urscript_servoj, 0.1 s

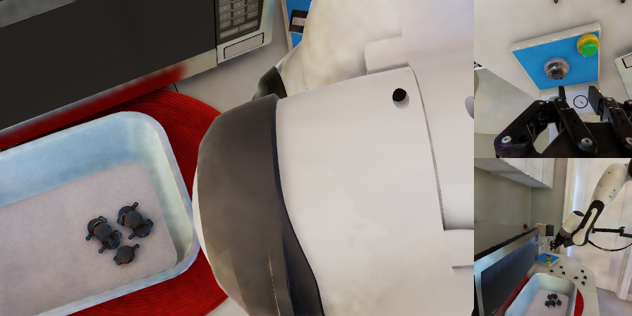R joints -4 48 -15 -108 -8 191 24, 708 -234 142, 51 -27 -82, 48 88 0, 37. Camera 162 90 954, 45 -14 -88, -31 -95 0
servoj([-0.0779, 0.8447, -0.2631, -1.8902, -0.1365, 3.3292, 0.4235])
rq_move(148)

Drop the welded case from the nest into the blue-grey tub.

servoj([-0.2174, 0.9116, -0.1693, -1.8314, -0.2396, 3.4143, 0.3452])
rq_move(147)
